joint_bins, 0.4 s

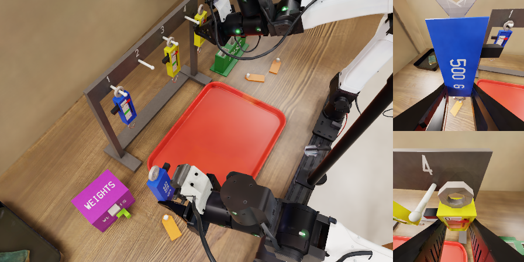R joints 15 82 56 1 11 6, 440 -163 248, 90 5 -42, 4 -100 -2, 36. L joints 7 26 27 -22 -2 0, 250 287 245, 93 16 -34, 17 -99 0, 36. Camera 110 415 794, 26 -44 -86, -86 -51 0

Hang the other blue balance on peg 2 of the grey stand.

138 109 116 122 135 131 69 128 128 128 128 128 128 69
